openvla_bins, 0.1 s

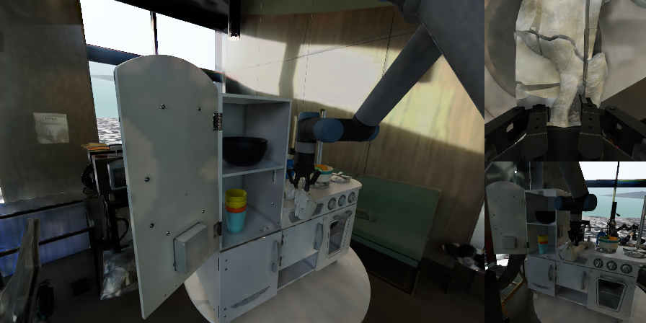R 239 112 791, -3 97 23, 100 3 -2, 30. Camera 776, 3 -97 -24

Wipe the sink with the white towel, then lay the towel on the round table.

129 128 128 128 136 130 61
